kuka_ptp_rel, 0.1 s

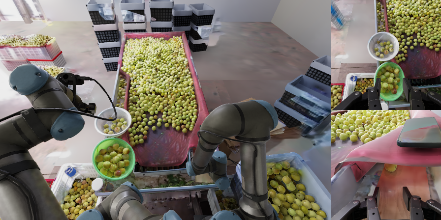R joints -78 -130 -138 -123 -92 179, 476 -281 32, 84 19 -50, 22 -98 0, 47. L joints -46 -54 -110 -86 72 40, 372 308 577, 48 -1 -88, 0 -100 1, 45. Camera -81 -9 1083, 68 -2 -73, 0 -100 2

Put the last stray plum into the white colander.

R: PTP_REL {A1 0.03, A2 0.03, A3 0.16, A4 -0.28, A5 0.03, A6 0.02}
R: GRIP(47.2)
